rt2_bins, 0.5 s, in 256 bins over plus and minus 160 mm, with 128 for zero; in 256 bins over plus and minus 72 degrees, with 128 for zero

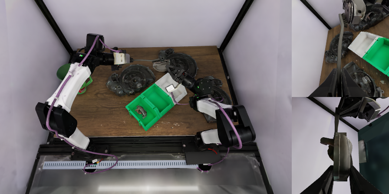R 321 -136 319, 56 77 31, -59 12 80, 22. L 372 42 324, 25 -86 -45, -85 3 -53, 6. Camera -141 -13 916, 46 -1 -89, -6 -100 -2

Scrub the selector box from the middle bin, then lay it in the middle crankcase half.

0 128 128 129 128 127 128 255 127 134 128 128 127 128 255
